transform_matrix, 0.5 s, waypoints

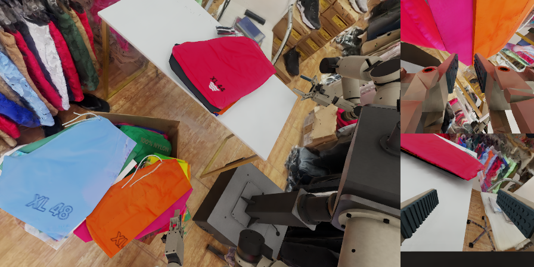R 222 -450 285, 94 1 -34, 13 -93 34, 76. L 293 361 55, 22 -73 -64, 78 -27 57, 22. Camera 516 493 914, -9 -49 -87, -75 -53 38
right matrix: 0.309 0.134 0.942 0.222 0.361 -0.932 0.014 -0.450 0.880 0.336 -0.336 0.285; gripper: 0.076
left matrix: 0.589 0.779 0.217 0.293 0.625 -0.269 -0.733 0.361 -0.512 0.567 -0.645 0.055; gripper: 0.022

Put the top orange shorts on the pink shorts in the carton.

left matrix: 0.543 0.793 0.277 0.299 0.669 -0.208 -0.714 0.356 -0.508 0.573 -0.643 0.087
